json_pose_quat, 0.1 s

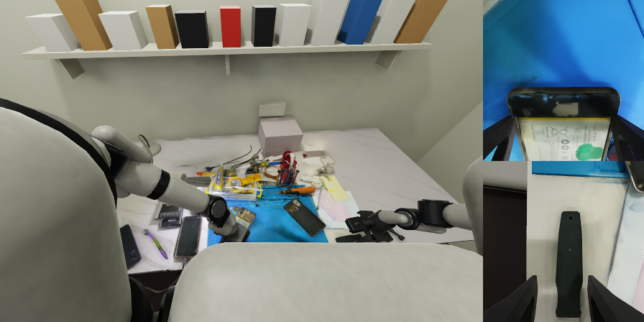R 298 -355 48, -5 27 -96, 99 13 -1, 37. L 308 92 16, 12 -7 -99, 50 87 0, 72. Base. Camera 63 59 683, 69 0 -72, 0 -100 0
{"right": {"position": [0.298, -0.355, 0.048], "rotation": [0.108, -0.652, -0.745, -0.087], "gripper": 0.037}, "left": {"position": [0.308, 0.092, 0.016], "rotation": [0.069, 0.257, 0.964, -0.018], "gripper": 0.072}, "base": [0.000, 0.000, 0.000]}

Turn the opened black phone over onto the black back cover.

{"right": {"position": [0.299, -0.356, 0.054], "rotation": [0.109, -0.652, -0.746, -0.088], "gripper": 0.038}, "left": {"rotation": [0.069, 0.257, 0.964, -0.019], "gripper": 0.063}}
